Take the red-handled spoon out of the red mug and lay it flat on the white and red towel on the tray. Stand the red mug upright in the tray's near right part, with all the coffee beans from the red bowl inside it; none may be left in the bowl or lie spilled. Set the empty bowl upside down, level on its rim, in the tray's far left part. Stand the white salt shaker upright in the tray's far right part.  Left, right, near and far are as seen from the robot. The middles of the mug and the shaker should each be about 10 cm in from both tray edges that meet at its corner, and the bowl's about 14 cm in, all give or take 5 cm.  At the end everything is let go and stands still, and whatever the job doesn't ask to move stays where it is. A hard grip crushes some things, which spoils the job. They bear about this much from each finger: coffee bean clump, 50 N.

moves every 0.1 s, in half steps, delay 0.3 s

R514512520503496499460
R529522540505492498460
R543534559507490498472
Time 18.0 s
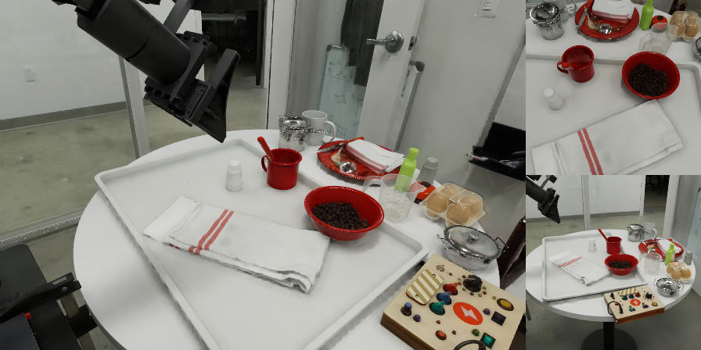C530 R477548359545569556573507432073

R548552574506484502494
R549558577506482502511
R549552577508480501500
R551546577511480500500
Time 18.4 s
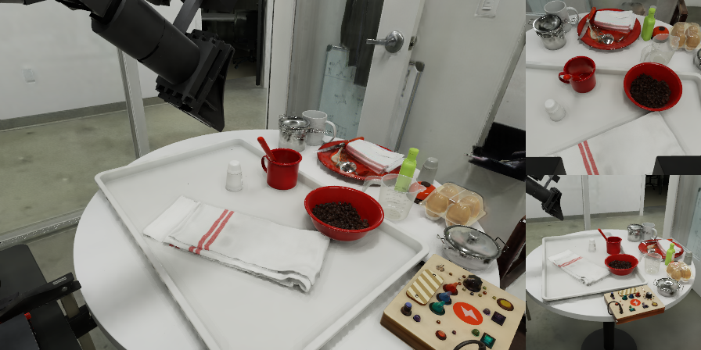C530 R482550366546566560575508434035

R553542580511478500500
R539530564509482499500
R539528564510482497500
R540530567510482497500
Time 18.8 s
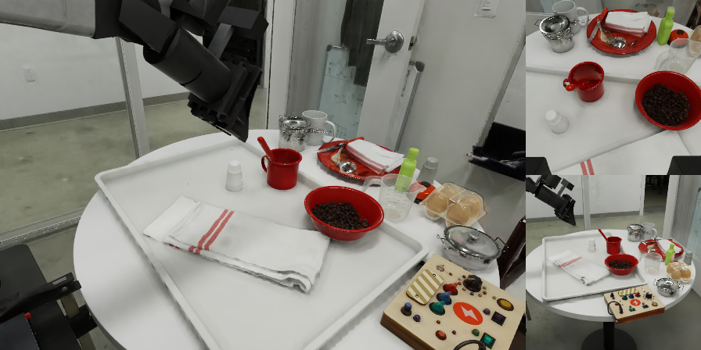C530 R490558376540565565579511440031

R549540577509480499500
R538542560506484502500
R535546557506484502500
R536544559506482500500
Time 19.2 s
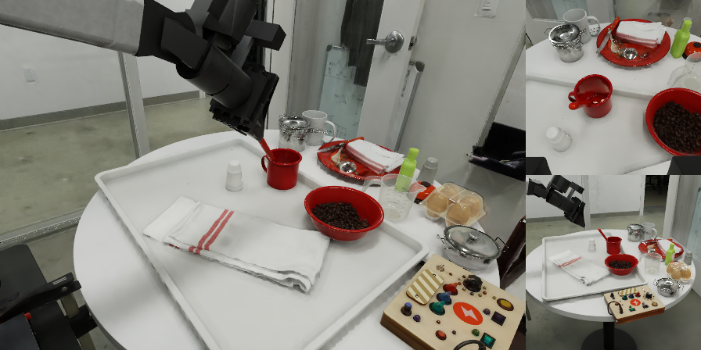C530 R497561385537561570583512446031

R547548572508480501500
R538546556506482502500
R535550552504482501500
R535552557504482501500
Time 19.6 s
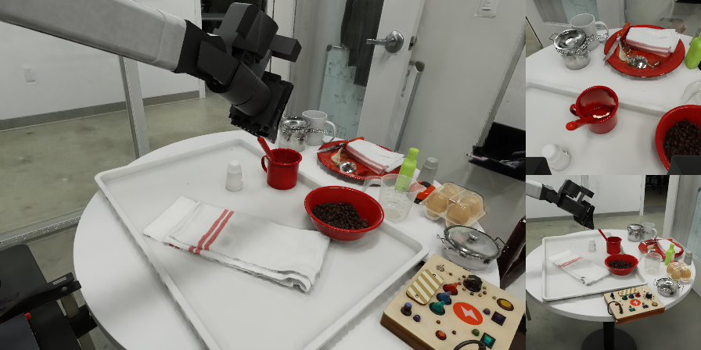C530 R502565393533559574586514450031

R543552570506480500500
R532552554506484502500
R525558545502484505500
R520554539501486504500
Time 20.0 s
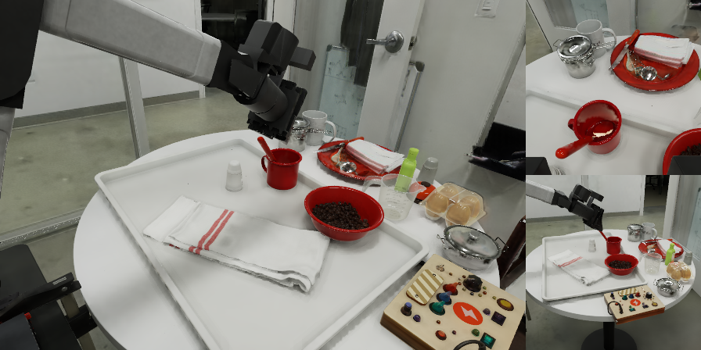C530 R510570403528555579589515457031

R524550540501486504500
R518552534501486504500
R512554525498488506500
R507552515498490506500
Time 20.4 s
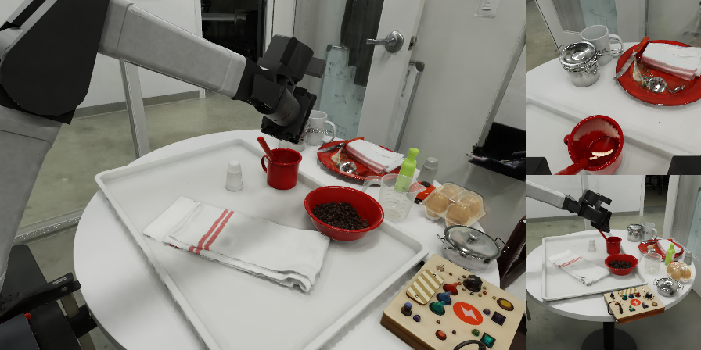C530 R515574410524553582591516462031

R506550513495492507500
R507550511495492507500
R508550513495492507500
R503556510495492509500
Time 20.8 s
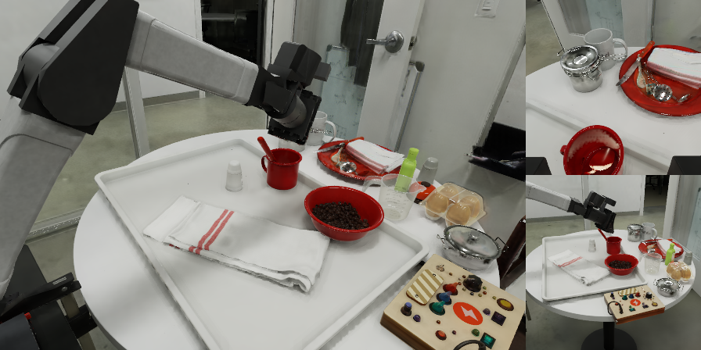C530 R517576413522552583592517465031

R502562507492492510500
R499562504492492510500
R498558499492494510500
R494556494492494510500
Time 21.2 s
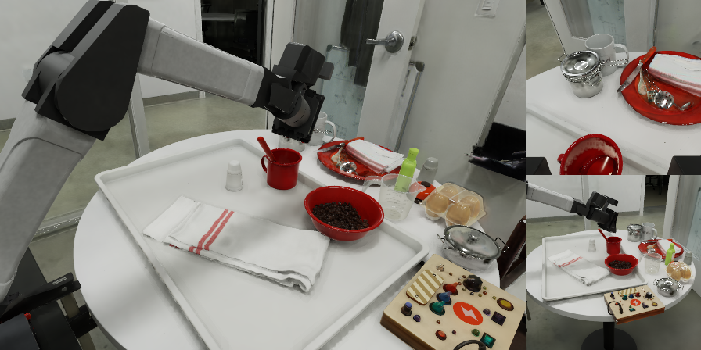C530 R519576416521550584593517467031

R494554494492494510500
R494554494490496509500
R494554494490496509500
R492550493490496509500
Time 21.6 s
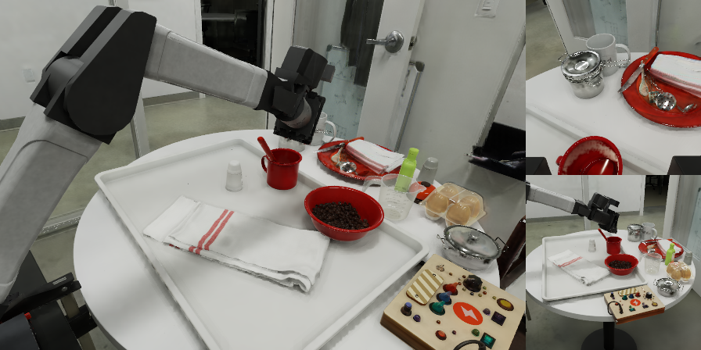C530 R520577417520549585593517468031

R492536493493498508500
R494516494496498505500
R497500497
hold
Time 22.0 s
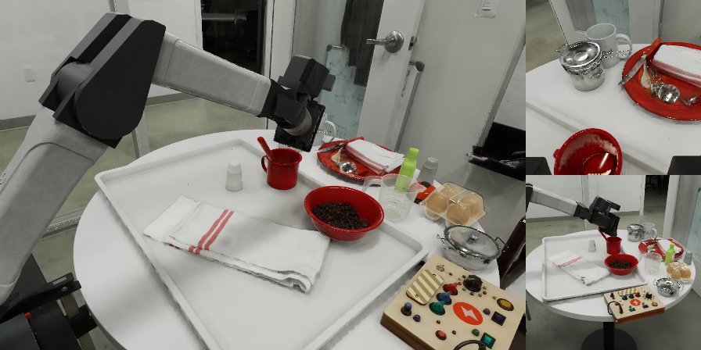C530 R519583416516553583593519469031

hold
hold
hold
R500496500
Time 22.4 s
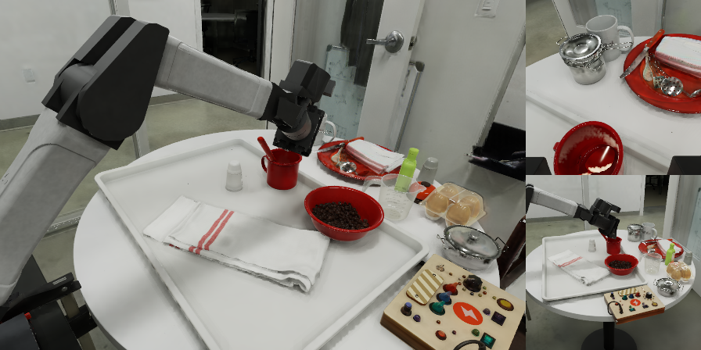C530 R519584416515553583593520470031

R500496500
hold
R500496500
R500496500
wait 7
R509506516503500497500
R517516531504500495500
R521532548504500495500
R526546554
R516552544
R507554541
R503544539
R505536540501502498500
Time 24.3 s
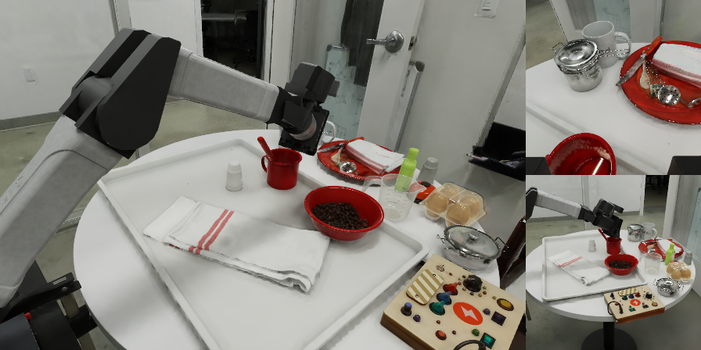C530 R523586420516552584594519470031

R506532536
R505528527
R505530523
R505532523497506501500
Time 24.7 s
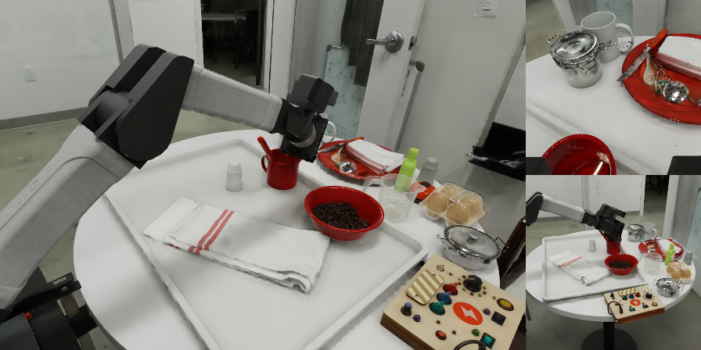C530 R523591423515552584594519472031

R505534527497506501500
R502538526497506503500
R497542522496506505500
R494542517495506507500
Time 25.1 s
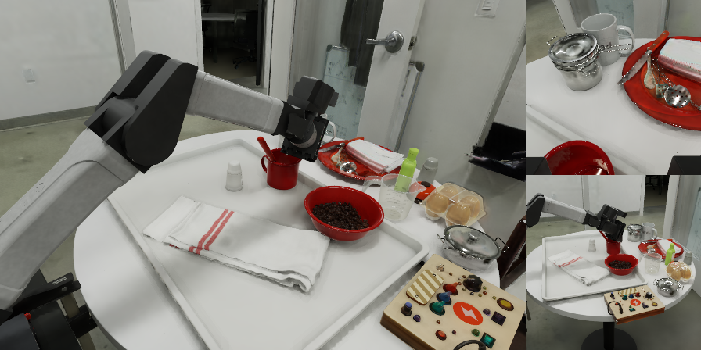C530 R525591426515551585594518472031

R493538513494506506500
R495534509494506504500
R495532509496506505500
R495532509496506505500
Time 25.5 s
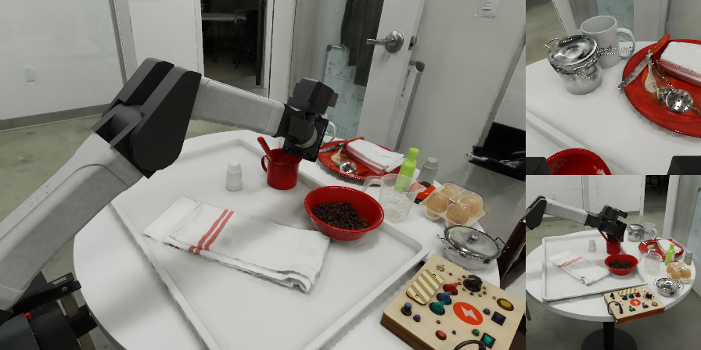C530 R525593428515551585594518472031

R495532509496504505500
R495528509496504505500
R496520505
R499508502
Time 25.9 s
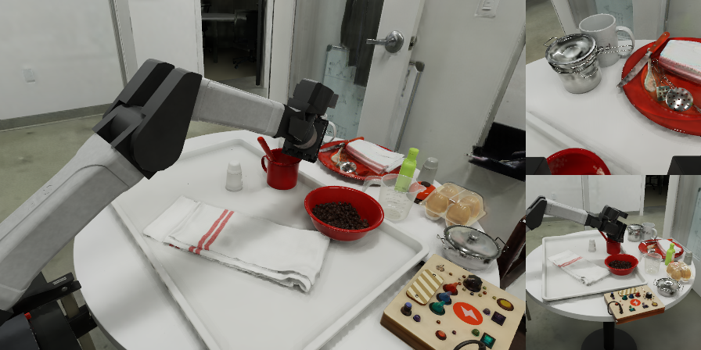C530 R525594428516551584594518472031

R503496499
R505494498
R503496499
R503496499
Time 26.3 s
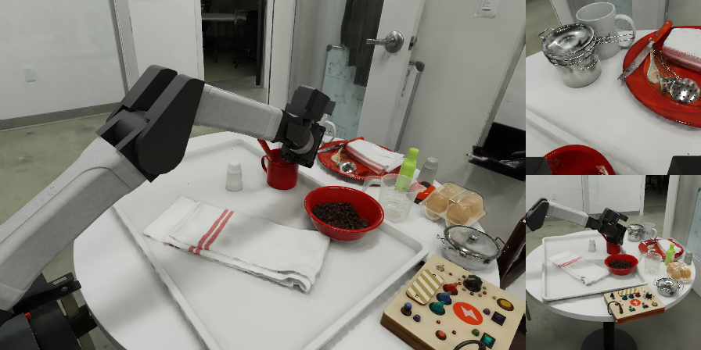C530 R523597429516553583593520470031

R503496499
hold
hold
R501502496
R501502496
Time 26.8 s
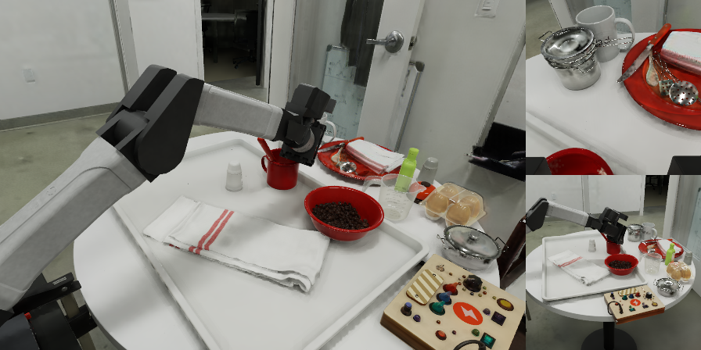C530 R524596429516553584593520470031

hold
R501502498500500500470
R501502498500500500470
R501502498500500500482
R501502498499500497495
R500500500501500498495
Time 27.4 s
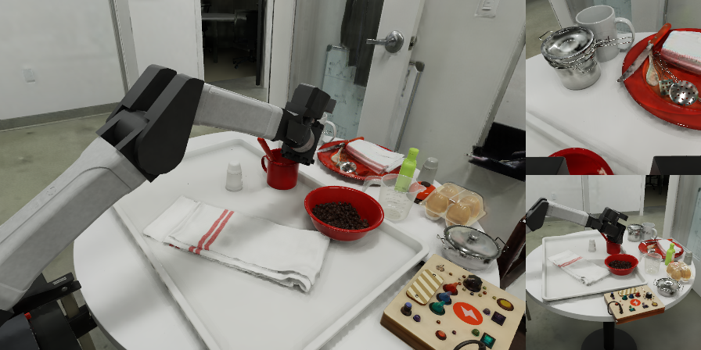C530 R524596429516553583593520470013

R500502500501500498495
hold
hold
hold
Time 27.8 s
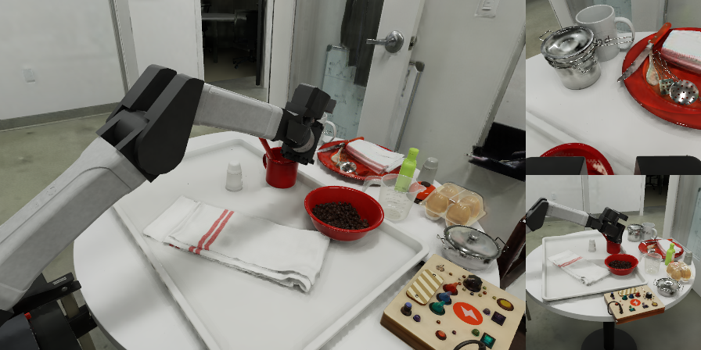C530 R524597429516553583593520470006

hold
R497454497503500497495
R496408494506500494495
R490380475506502494495
R483354458506504494495
R488360466507504492495
R497368454510508489496
R500384441510512489496
R497402431510514491496
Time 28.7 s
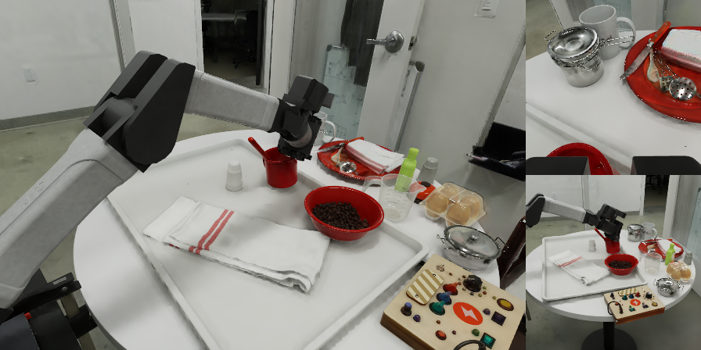C530 R521591426516555582593521469005

R504400427513516488496
R510392429519518483496
R508386429521518482496
R510388429521520482496
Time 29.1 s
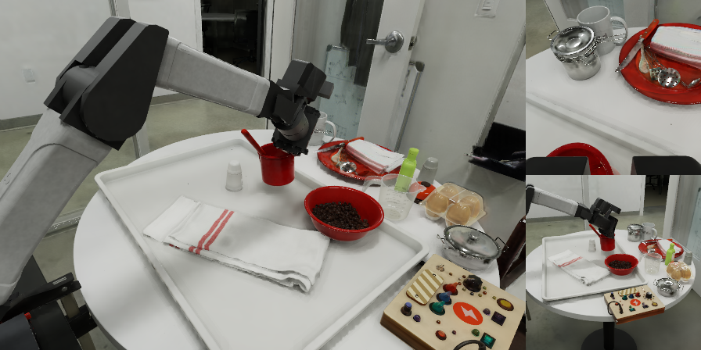C530 R518585415519558579591521463005

R510390429522520480496
R509400427521520482496
R510410455520514484496
R510416455518514485496
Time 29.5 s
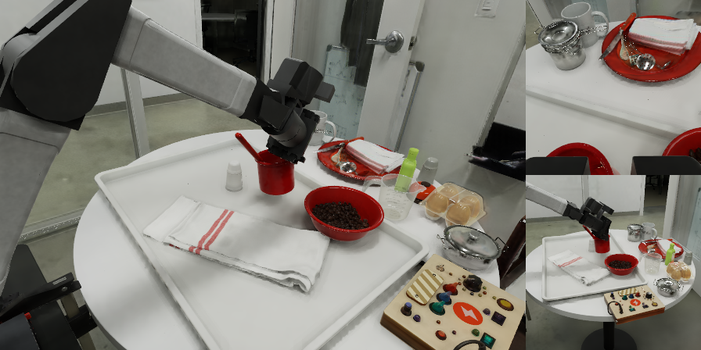C530 R516582401526558577587520455005

R508420448518516485496
R498424427515518486496
R506422447516514484496
R512420449517516483496
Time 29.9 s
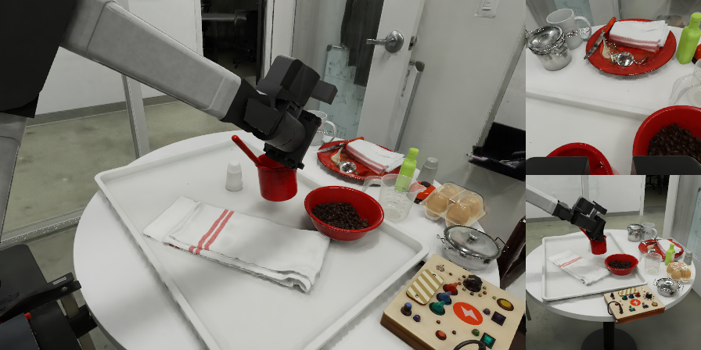C530 R515580389534557575583519448005

R510426446517516483496
R500434428516518484496
R503436448515514486496
R508436448516514484496
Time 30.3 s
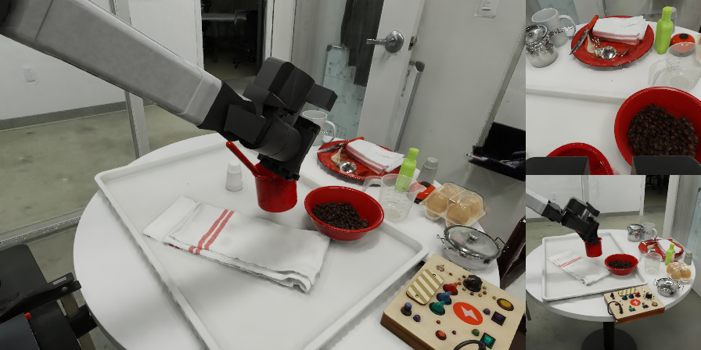C530 R513578378540556572579518442005

R508438446514514484496
R499444430513516486496
R503442448513512486496
R506444447514512484496
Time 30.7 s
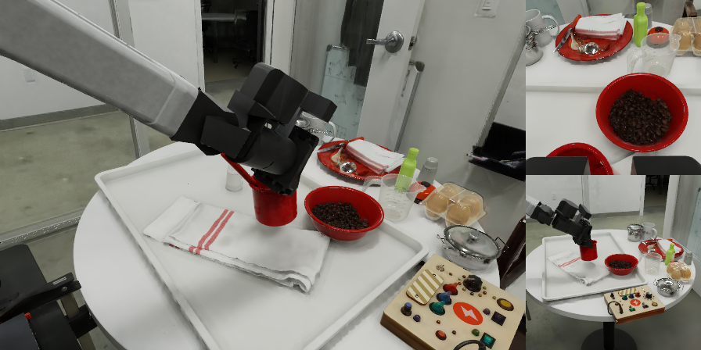C530 R512578368545556569575518436005

R505448444512512483496
R497456431512514485496
R502452452512510485496
R504452453512508483496
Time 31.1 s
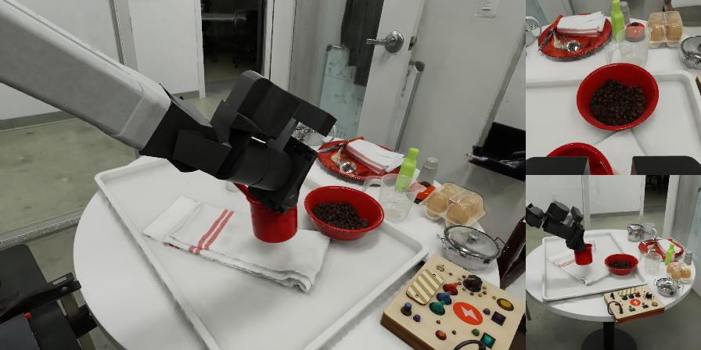C530 R511579357551556565569518430004

R503456450510508482496
R495462435510510482496
R499458453510506484496
R503462456508504482496
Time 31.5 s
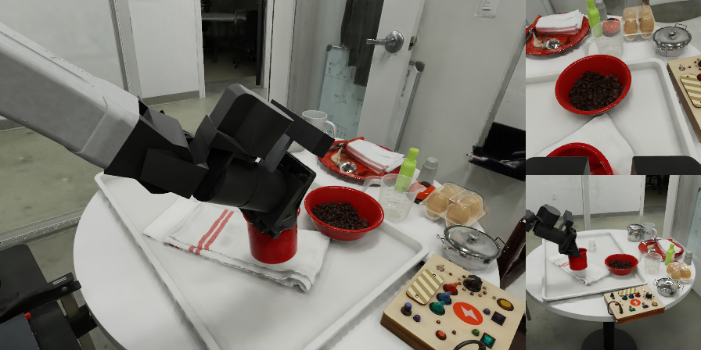C530 R509580345558556560561519423004

R501468454508502482496
R495476447508502484496
R499498449507502486496
R504506465505498485496
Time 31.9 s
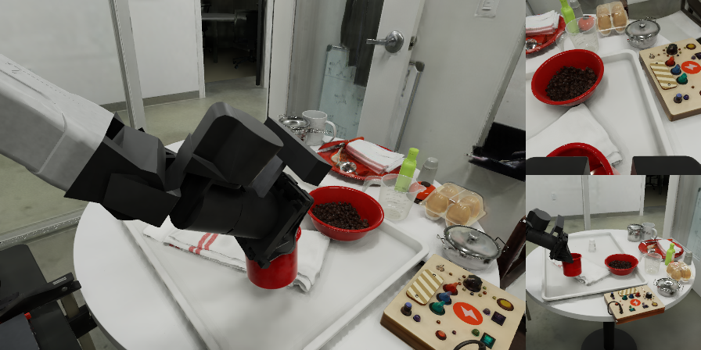C530 R508582335563556554554519418004

R506508483505494485496
R511510500505492487496
R514510507505492487496
R514508513507490487496
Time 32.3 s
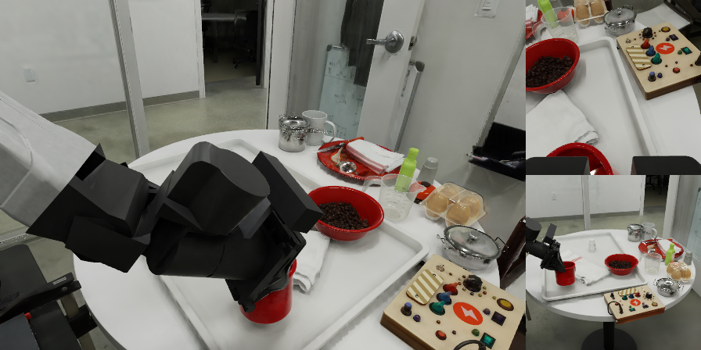C530 R506588325565557550548520415004

R514504513507490487496
R516494514507490487496
R511500512503492491496
R506506508503494492496
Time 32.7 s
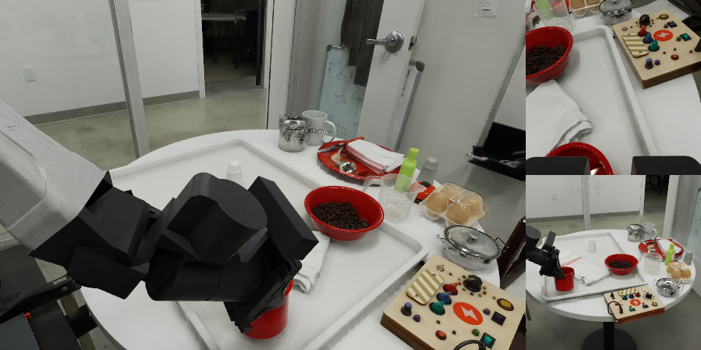C530 R506594324565556551548520415004

R502512507502494494496
R500516506501494498496
R495520507
R494518506502494501496
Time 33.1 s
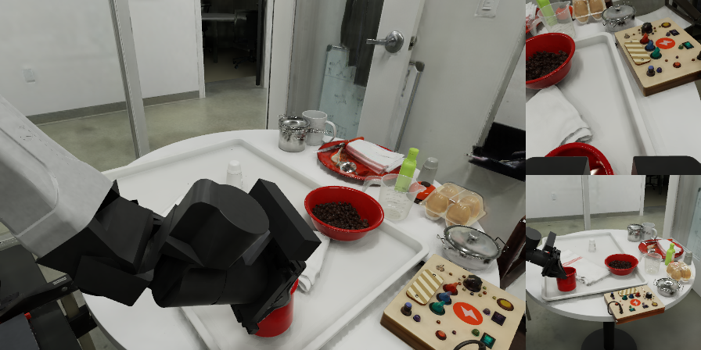C530 R508594325567554552550519416005

R491516507501494503496
R489514507501494503496
R487514506501494504496
R487514506501494504496
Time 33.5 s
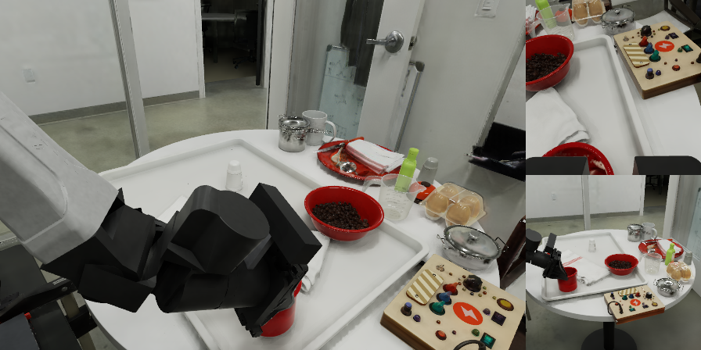C530 R509595325568552552550519415005

R487514506501494504496
R487514506501494504496
R488514504501496504496
R488512504501496504496
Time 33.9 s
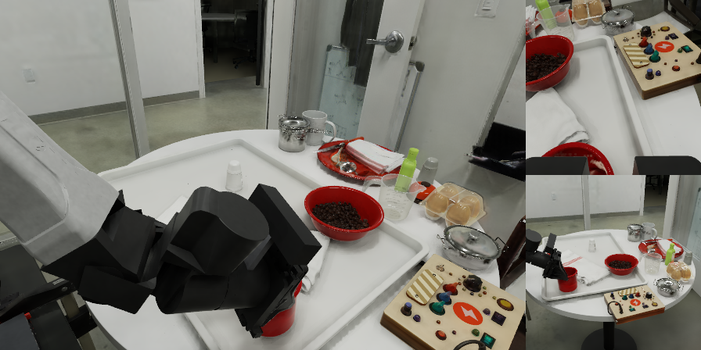C530 R509595325568552552550519416005

R489512502500498506496
R489512502498498506496
R491512501498498506496
R491512501498498506496
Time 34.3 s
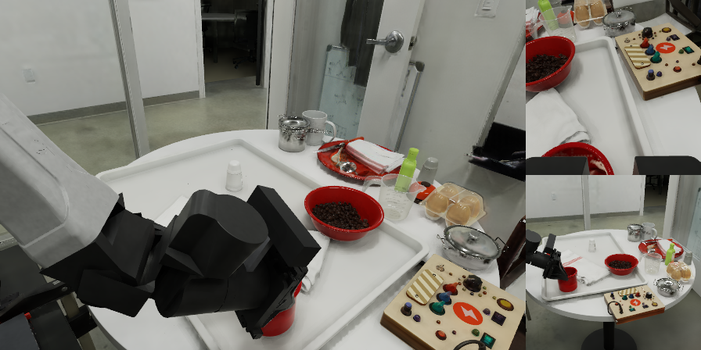C530 R509595325568551553551519416005

R491512501498498506526
R491510501500500506526
R491510501500500506522
R506490502
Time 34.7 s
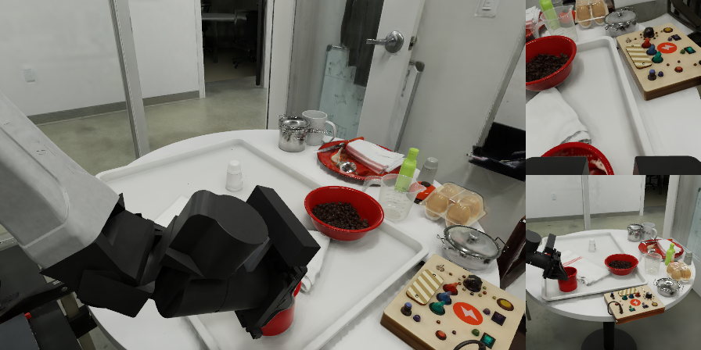C530 R509596325567551553552519417008

R513482500502502494500
R513484498500504494500
R513484498500504494500
R513484498500504494500
